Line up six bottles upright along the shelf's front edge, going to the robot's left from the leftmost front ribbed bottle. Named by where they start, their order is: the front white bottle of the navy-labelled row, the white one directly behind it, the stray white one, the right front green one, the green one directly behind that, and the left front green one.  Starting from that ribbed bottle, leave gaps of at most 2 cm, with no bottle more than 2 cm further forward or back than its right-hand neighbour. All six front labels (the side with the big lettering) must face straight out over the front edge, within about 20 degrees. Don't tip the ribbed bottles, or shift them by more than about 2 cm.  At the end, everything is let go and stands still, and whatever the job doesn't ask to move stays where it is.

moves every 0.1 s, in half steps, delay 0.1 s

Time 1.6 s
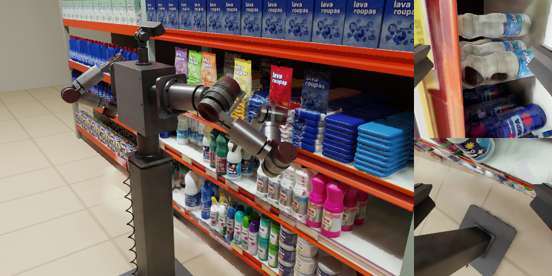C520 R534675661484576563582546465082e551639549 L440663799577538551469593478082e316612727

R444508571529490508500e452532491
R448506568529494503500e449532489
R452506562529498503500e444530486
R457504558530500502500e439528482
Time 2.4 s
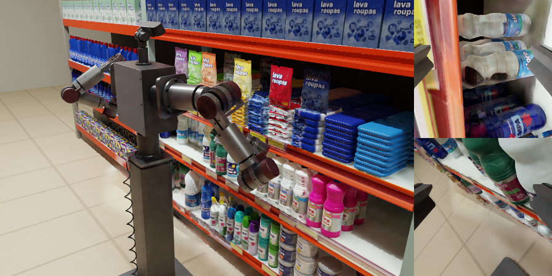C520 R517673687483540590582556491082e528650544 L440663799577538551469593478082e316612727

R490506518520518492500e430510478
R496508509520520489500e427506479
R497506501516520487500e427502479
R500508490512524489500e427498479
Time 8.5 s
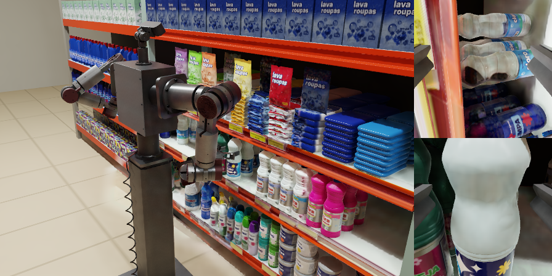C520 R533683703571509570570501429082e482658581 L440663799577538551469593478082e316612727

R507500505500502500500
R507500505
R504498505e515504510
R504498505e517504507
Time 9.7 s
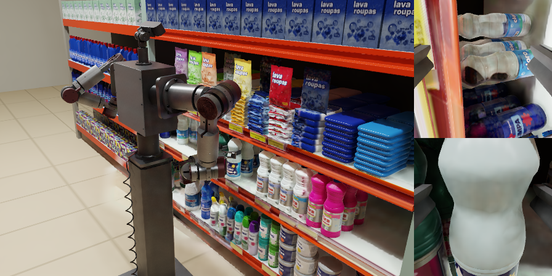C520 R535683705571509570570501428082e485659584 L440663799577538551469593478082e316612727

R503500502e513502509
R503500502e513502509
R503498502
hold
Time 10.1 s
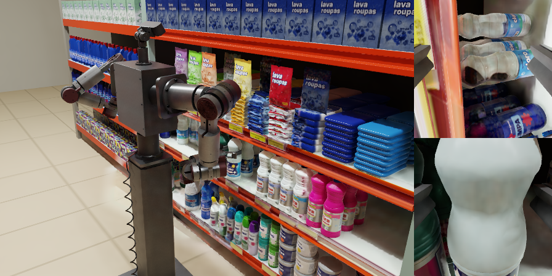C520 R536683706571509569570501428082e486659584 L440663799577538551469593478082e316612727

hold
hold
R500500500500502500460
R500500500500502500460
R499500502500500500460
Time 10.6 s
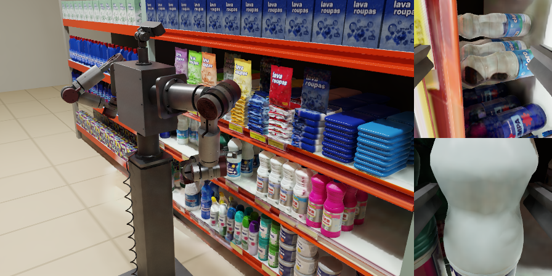C520 R537684705572509569569500428065e487659585 L440663799577538551469593478082e316612727

R500500500500500500460
R500500500500500500460
R500500500500500500460
hold
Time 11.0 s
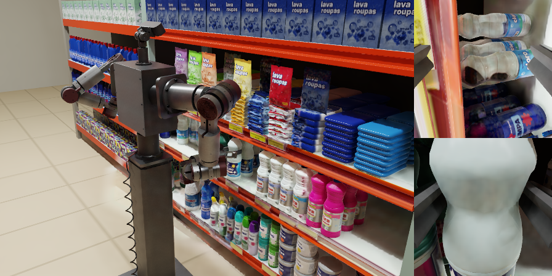C520 R537683705572509569569500428064e486659585 L440663799577538551469593478082e316612727

hold
R500494500
R500488500
R500492500
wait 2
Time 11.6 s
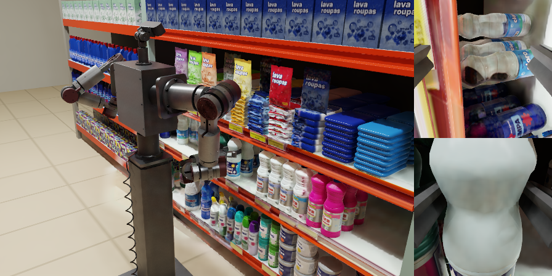C520 R536683705572510569569500428064e486659584 L440663799577538551469593478082e316612727

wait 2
R504498488
R506498477501502498490
R508500471
R506500480
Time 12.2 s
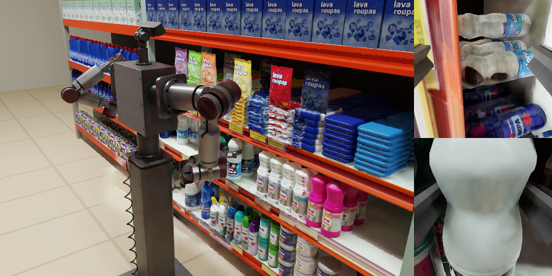C520 R537683702572509568569500427064e486659582 L440663799577538551469593478082e316612727

R510502482500502500490
R515500479
R517500475500502500490
R517502475500504500490
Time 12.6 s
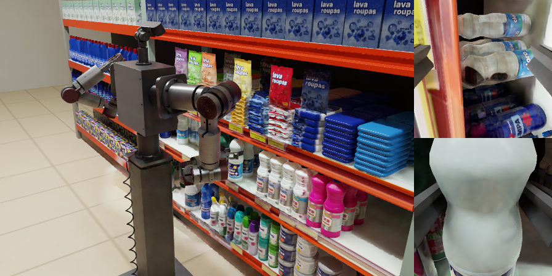C520 R539683698573509568568501427064e487660578 L440663799577538551469593478082e316612727

R515500479
R516500480e517504485
R519500479500502500490e520504485
R522500479
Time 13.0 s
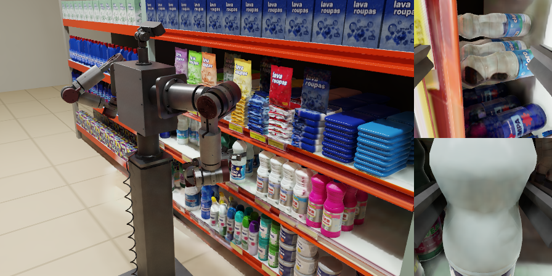C520 R543683693574510566566501425064e489660574 L440663799577538551469593478082e316612727

R522498479500504500490
R522500479
R522500479
R522500479500502500490
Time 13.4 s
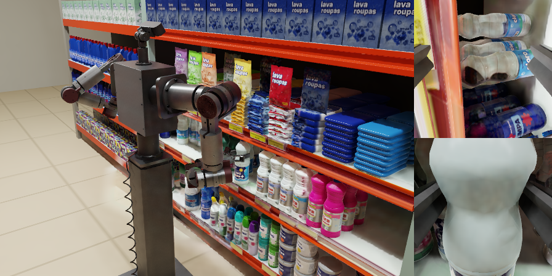C520 R547683690575510565565501424064e492660571 L440663799577538551469593478082e316612727

R521500480
R517502483500502500490
R516502484
R515500486500502500490
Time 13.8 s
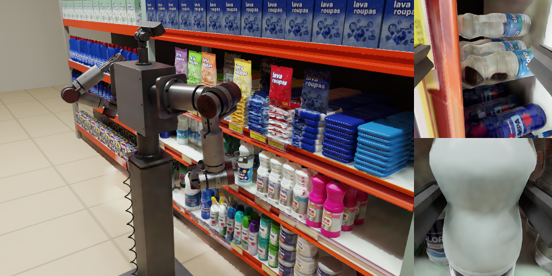C520 R551683686576510564564501423064e493660568 L440663799577538551469593478082e316612727

R515500486
R514500487
R512500489500502500490
R510500490
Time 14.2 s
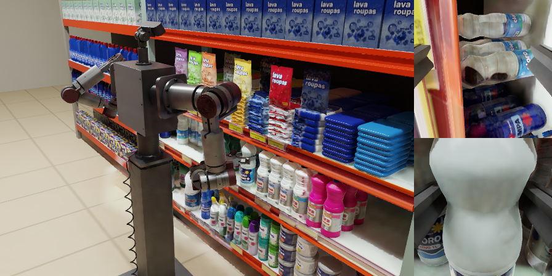C520 R553683683577510563564501423064e494660566 L440663799577538551469593478082e316612727

R508500491
R507500493
R507500493500502500490
R507500493
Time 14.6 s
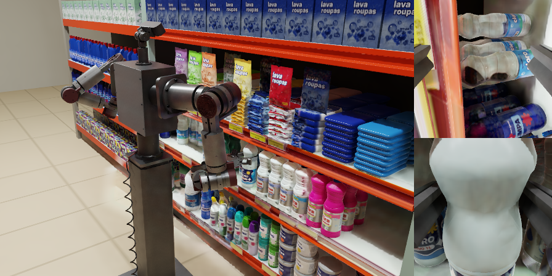C520 R555683682577510563563501422064e495660565 L440663799577538551469593478082e316612727

R506500495
R505500496
R505500496
R503500495
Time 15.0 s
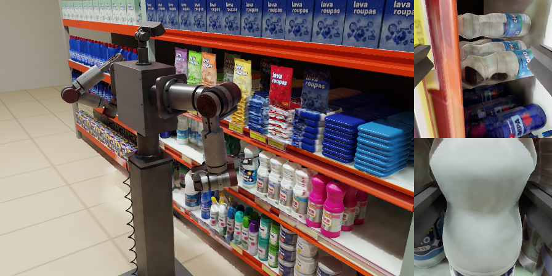C520 R556683681578510562563501422064e495660564 L440663799577538551469593478082e316612727

R503500495
R505500496
R505500496
R505500496500502500490
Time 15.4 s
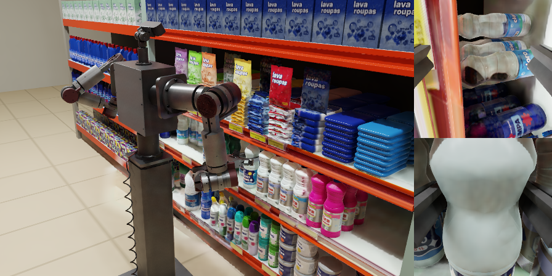C520 R557683680578510562563501422064e496660564 L440663799577538551469593478082e316612727

R504498498
R502498497
R502500497
R505500496
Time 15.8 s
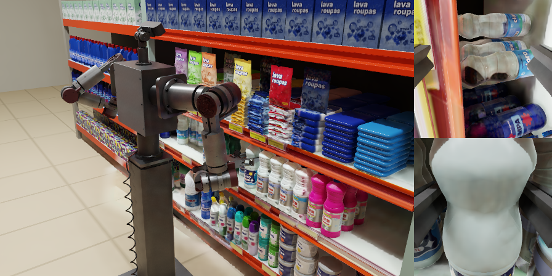C520 R557683679578510562562501422064e496660563 L440663799577538551469593478082e316612727

R505500496
R503500495
hold
hold
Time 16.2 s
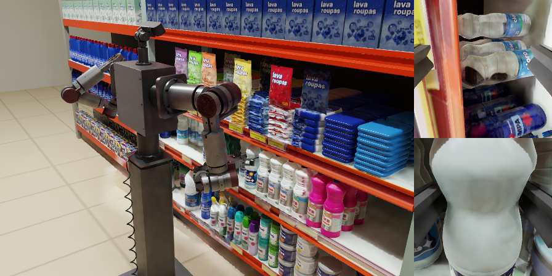C520 R558683679578510562562501422064e496660563 L440663799577538551469593478082e316612727

hold
hold
R502506501500502500516
R502510501500500500516
R494504498500500500514
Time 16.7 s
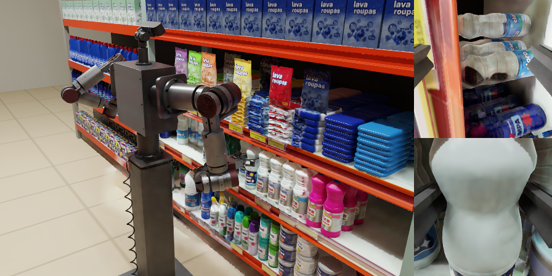C520 R559683679579509561561501421076e496660563 L440663799577538551469593478082e316612727

R488504492
R487504491
R488506489
R488504489
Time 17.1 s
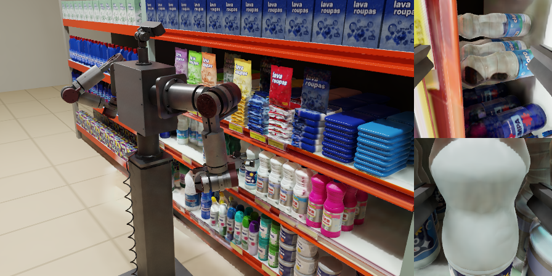C520 R557683677579508561561501421078e496660562 L440663799577538551469593478082e316612727

R485504490
R482504487
R478504482
R485504487
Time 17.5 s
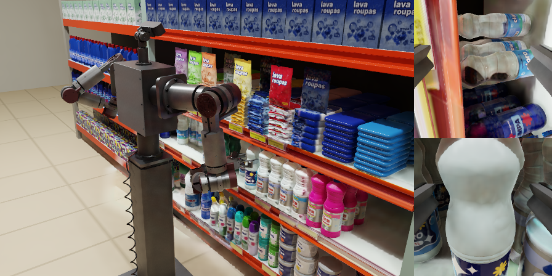C520 R554683675579508561561501421078e494659560 L440663799577538551469593478082e316612727

R475488480
R460472470
R451468461
R451468461
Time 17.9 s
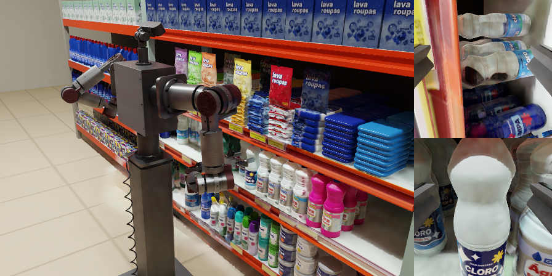C520 R547677670579508561561501421078e490658556 L440663799577538551469593478082e316612727

R470484477
R491502492
R498506499
hold
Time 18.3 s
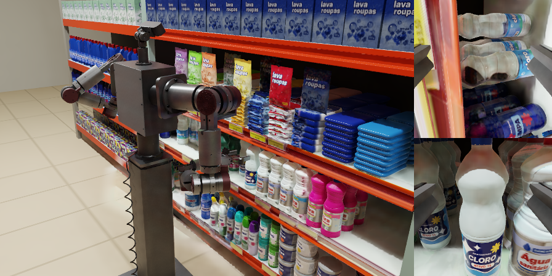C520 R543675667579509561561501421078e487656552 L440663799577538551469593478082e316612727

hold
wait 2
L501502498498498499500e502502501
L506510495493496495500e503508502
L514518490487494491500e507518505
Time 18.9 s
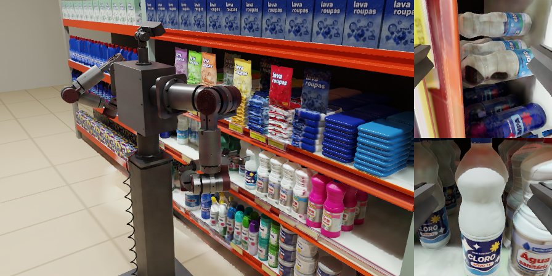C520 R543675667579509561561501421078e487656552 L440664799577538552471593476082e316613728

L520526485480490486500e510528510
L526534479474486482500e514536512
L534540472470484479500e520542514
L542544464467484477500e525548517
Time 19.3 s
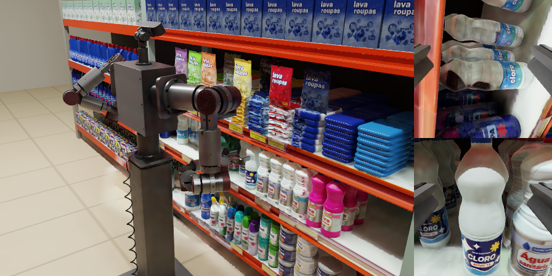C520 R543675667579509561561501421078e487656552 L445671795576538552485589457082e319619730

L546548454463482477500e528552519
L552548446461482475500e534556521
L555548438461482473500e538558522
L556544434462484474500e543558522
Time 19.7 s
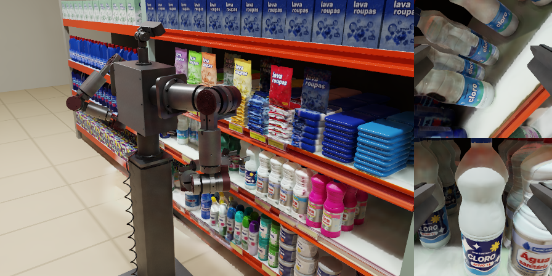C520 R543675667579509561561501421078e487656552 L455682784576539552509572432082e326630733

L556538429464484475500e549556524
L553532427465484473500e553556525
L553526427469486474500e556552524
L548518431474488475500e559550524
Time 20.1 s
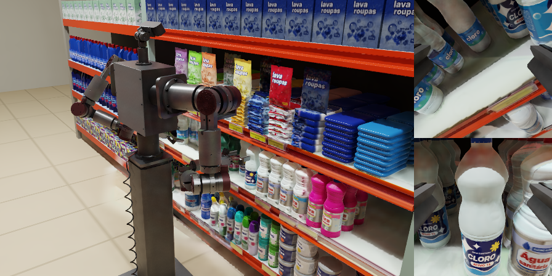C520 R543675667579509561561501421078e487656552 L465689769577538551530548418082e336641738

L544510436475490473500e561544525
L538502441479490474500e561540525
L533496450484492474500e562536523
L530488457487492474500e560532522
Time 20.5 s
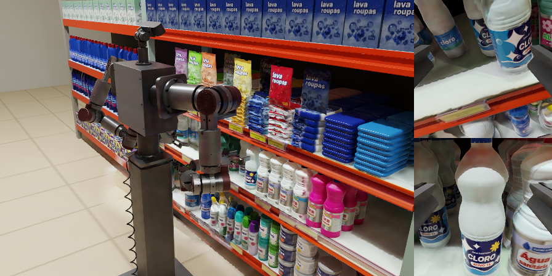C520 R543675667579509561561501421078e487656552 L473691756580532551544526414082e348649743

L526482467489494473500e557528520
L524478473491496472500e552522519
L518476481494496474500e549518517
L513474485497498476500e544514514
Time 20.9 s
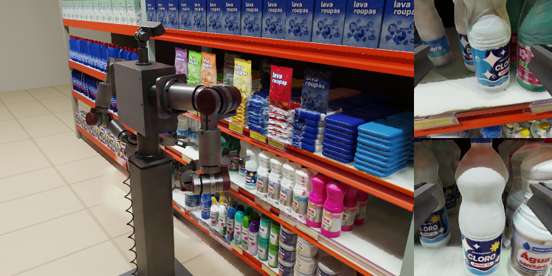C520 R543675667579509561561501421078e487656552 L477687750583520552552509415082e358654746

L511476488498498479500e535512512
L508478491498500482500e530508509
L506482495499500487500e521506508
L504490498500500493500e512504504
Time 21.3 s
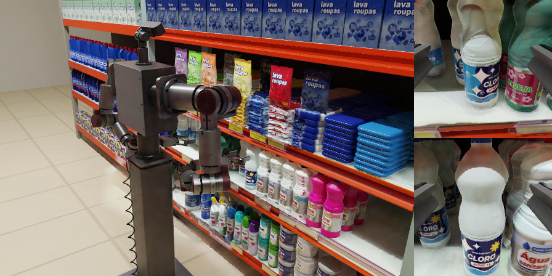C520 R543675667579509561561501421078e487656552 L479683748585510552553500415082e364656748

L503496499e506502502
hold
hold
hold
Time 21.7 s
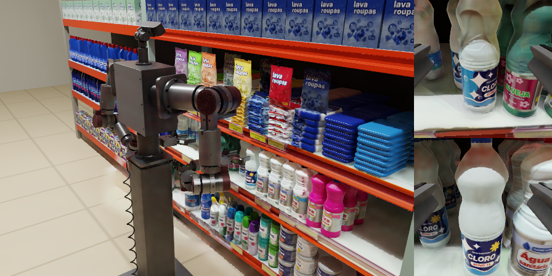C520 R543675667579509561561501421078e487656552 L479683748585509552553499415082e366656751

hold
L522504518500502500500e509502518
L566508553500508500500e527504553
L578504564500510500500e532504563
L543496537503506499500e518500537
L512496511
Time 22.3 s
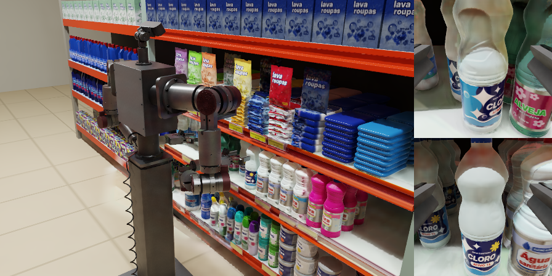C520 R543675667579509561561501421078e487656552 L490683758587509548549500413082e370657757

hold
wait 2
L509500504
L520502509
L526500511
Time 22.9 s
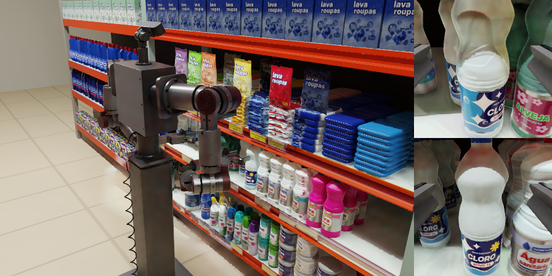C520 R543675667579509561561501421078e487656552 L492684758587509548548500412082e371657759

L525498513
L517498507
L514500507
L516500509
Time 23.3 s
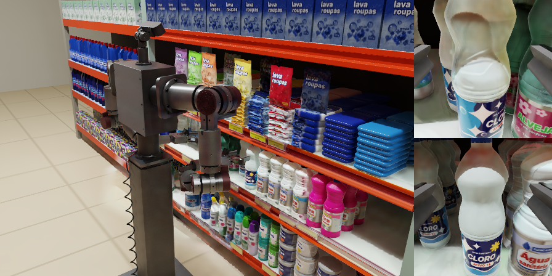C520 R543675667579509561561501421078e487656552 L496684760587509548548500412082e374657759

L518498510
L516498509
L514500507
L514500507
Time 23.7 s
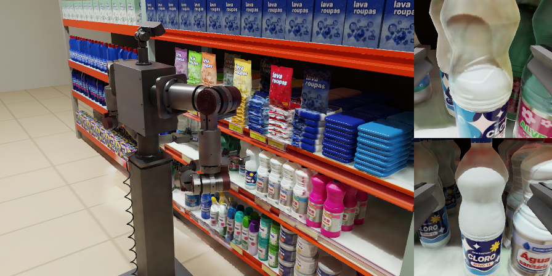C520 R543675667579509561561501421078e487656552 L499684762587509548548500412082e376657760

L513500506
L511498505
L509500504
L509500504
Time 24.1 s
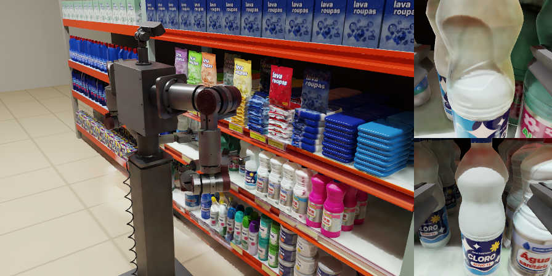C520 R543675667579509561561501421078e487656552 L501684763587509548548500412082e377657760

L509500504
L508498503
L508498503
L505500503
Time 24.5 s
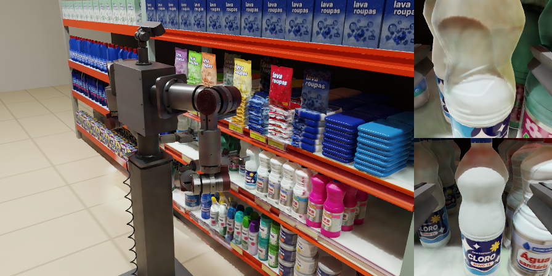C520 R543675667579509561561501421078e487656552 L503684763587509548548500412082e378657760

L505500503
L505500503
L506500502
L505500503
